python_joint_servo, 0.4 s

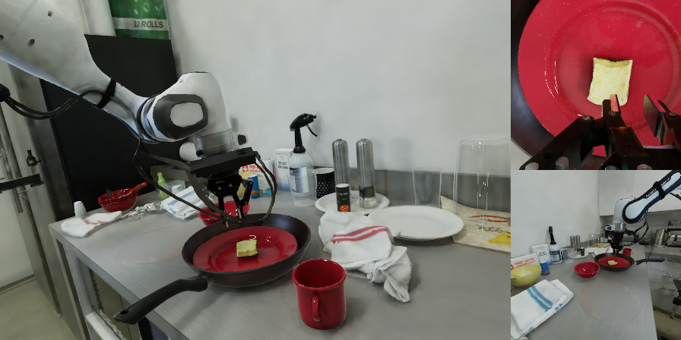R joints -6 16 0 -111 -3 132 -56, 628 -77 109, 7 -4 -100, -79 61 -8, 26. Camera 205 -622 373, 67 71 -21, 70 -70 -14
arm.servo_j([-0.112, 0.283, 0.000, -1.934, -0.055, 2.299, -0.983])
arm.gripper.move(0.026)

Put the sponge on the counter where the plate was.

arm.servo_j([-0.136, 0.442, 0.007, -1.740, -0.020, 2.189, -1.013])
arm.gripper.move(0.025)
